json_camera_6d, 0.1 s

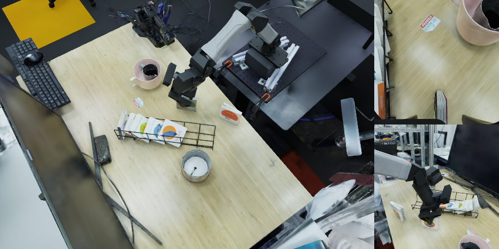R -9 -109 1357, -47 29 83, 24 -87 43, 69. Camera 1245, 0 -45 -89
{"arm": {"position": [-0.009, -0.109, 1.357], "rotation": [-0.849, -0.402, -0.344, 0.237, -0.870, 0.432], "gripper": 0.069}}

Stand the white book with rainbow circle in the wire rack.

{"arm": {"position": [-0.007, -0.106, 1.364], "rotation": [-0.862, -0.378, -0.336, 0.212, -0.873, 0.439], "gripper": 0.068}}
